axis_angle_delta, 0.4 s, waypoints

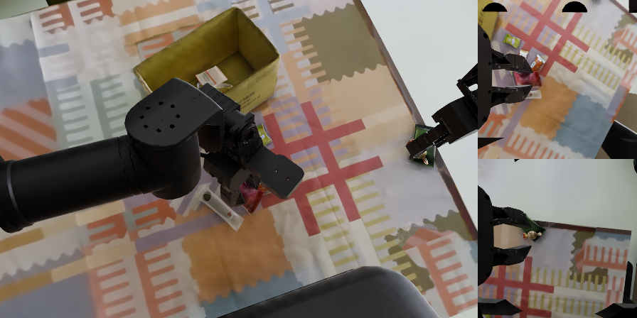R 260 -420 60, 0 0 -100, -10 99 0, 45. L 291 -59 64, -15 -8 -98, -50 86 0, 30. Camera 151 2 793, 27 -9 -96, -33 -94 0

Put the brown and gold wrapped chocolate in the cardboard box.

right position: -0.2 -0.4 -1.8; rotation: 0.09 0.02 1.00 4.6; gripper: 4.1
left position: 0.1 0.0 1.8; rotation: -0.47 -0.53 0.70 0.6; gripper: 2.8
